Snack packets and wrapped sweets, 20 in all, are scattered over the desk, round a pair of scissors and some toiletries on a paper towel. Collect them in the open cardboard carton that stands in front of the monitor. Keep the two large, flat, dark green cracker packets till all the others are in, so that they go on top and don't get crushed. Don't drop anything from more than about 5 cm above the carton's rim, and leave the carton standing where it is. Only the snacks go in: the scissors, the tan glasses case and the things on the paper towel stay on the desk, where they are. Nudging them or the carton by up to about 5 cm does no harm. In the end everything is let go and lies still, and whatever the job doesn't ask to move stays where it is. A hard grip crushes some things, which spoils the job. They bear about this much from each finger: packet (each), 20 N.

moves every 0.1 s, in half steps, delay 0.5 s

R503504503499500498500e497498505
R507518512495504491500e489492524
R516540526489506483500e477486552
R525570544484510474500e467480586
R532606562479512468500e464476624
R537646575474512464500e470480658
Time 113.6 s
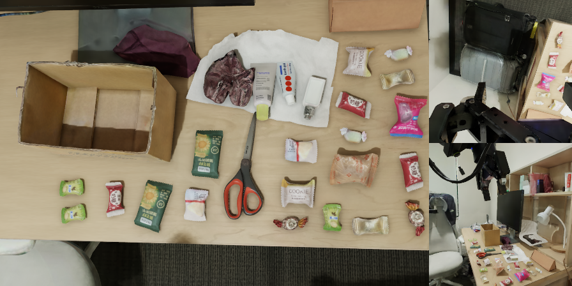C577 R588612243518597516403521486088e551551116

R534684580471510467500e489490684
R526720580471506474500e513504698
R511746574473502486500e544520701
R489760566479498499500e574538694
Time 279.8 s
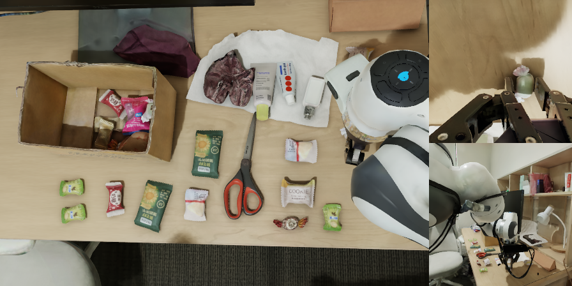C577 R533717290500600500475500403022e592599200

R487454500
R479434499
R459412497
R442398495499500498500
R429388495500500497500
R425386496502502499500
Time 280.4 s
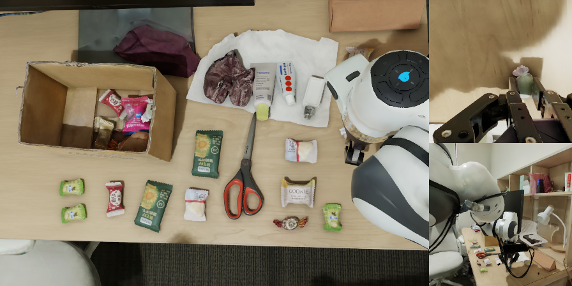C577 R532714290498600501475500403021e592598200

R423388497503504497500
R423390497503504497500
R425394499504504499500
R428396499
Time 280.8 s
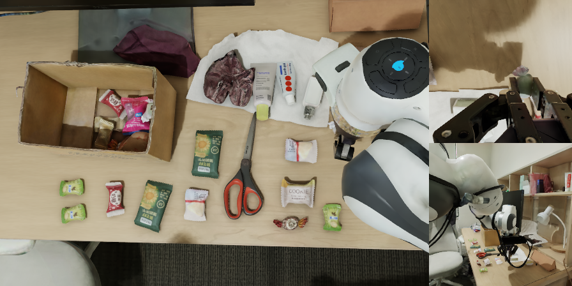C577 R524703291496600502476501403021e591595199

R440410502502504499500
R451422506
R463440509502504499500
R472452510
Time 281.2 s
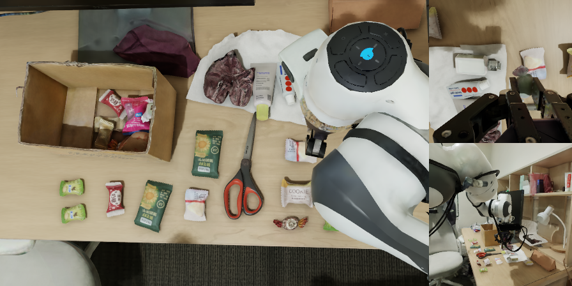C577 R511687291494600505477503403021e587589198

R485468510
R495478509499506498500
R499482508497506497500
R499484508496506498500
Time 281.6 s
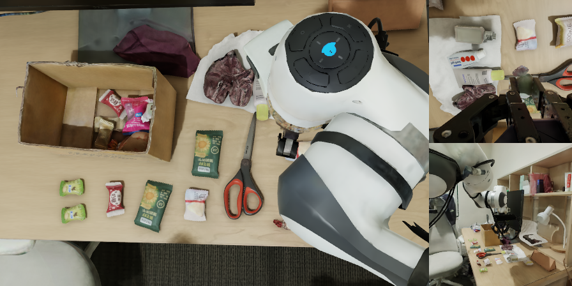C577 R502676290493600507477505403021e584584197

R499484508497506497500
R499484508
R499486508
R501490507
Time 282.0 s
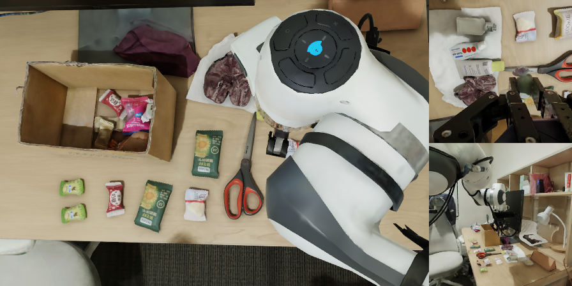C577 R500674290493599508477506403021e582583197

R504496505
R505502503
R506506501
R503506500
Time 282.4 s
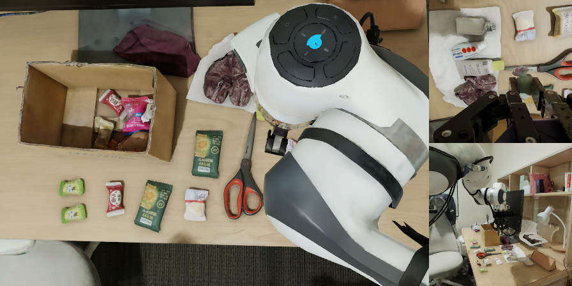C577 R499672291493600507475505403021e581583197

R499504498
hold
R496502498
R496502498
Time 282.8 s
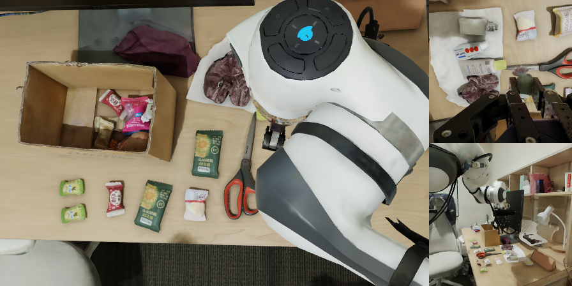C577 R500671292495600507475505403021e580582197

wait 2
R490500503e501506504
R466496515502498506500e487512516
R427492531503498507500e467522532
R384488547508500509500e439534552
R341490561508500514500e412548569
R305496564510500515500e385560577
R281504563510502515500e364572576
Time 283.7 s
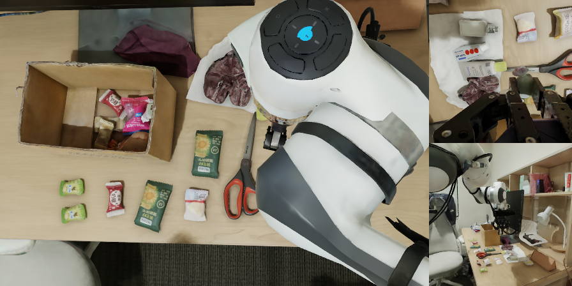C577 R499671292495600507475505403021e578582198

R267514555510502512500e346582570
R261524541510504512500e333588557
R266532525509504511500e328590541
R280540510508504509500e332588525
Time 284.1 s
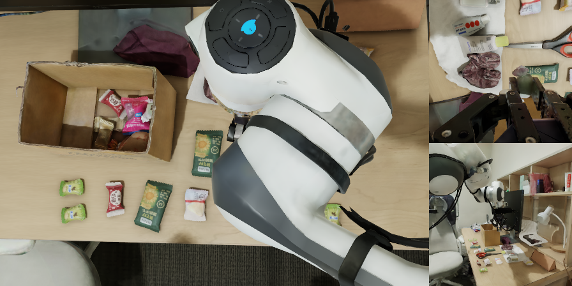C577 R480668296491599510476508403021e567585204

R302544500506504508500e344584510
R334544495507504505500e362578498
R374544496505504503500e390568494
R421542504503504503500e425556496
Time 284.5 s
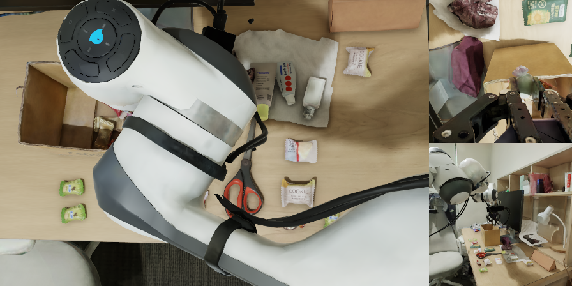C577 R444667299486598516476512404021e545592211

R466540515e460544501
R496538524
R510536525
R514536520
